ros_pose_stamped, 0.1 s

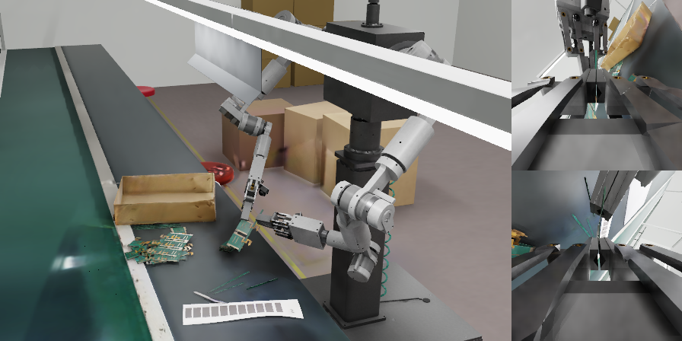R 391 80 150, 46 68 -56, 6 61 79, 2. L 344 105 144, 63 -78 1, -40 -33 -85, 1. Camera 934 1677 917, -32 -88 -34, -94 34 0
right_pose: {position: {x: 0.3913, y: 0.0796, z: 0.1501}, orientation: {x: 0.131, y: 0.874, z: 0.422, w: 0.203}}
right_gripper: {position: 0.0021}
left_pose: {position: {x: 0.3438, y: 0.1054, z: 0.1438}, orientation: {x: -0.404, y: 0.576, z: -0.709, w: 0.046}}
left_gripper: {position: 0.0009}

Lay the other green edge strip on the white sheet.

right_pose: {position: {x: 0.3914, y: 0.0766, z: 0.1532}, orientation: {x: 0.132, y: 0.873, z: 0.422, w: 0.205}}
right_gripper: {position: 0.0000}
left_pose: {position: {x: 0.3453, y: 0.1072, z: 0.1426}, orientation: {x: -0.409, y: 0.578, z: -0.705, w: 0.050}}
left_gripper: {position: 0.0000}
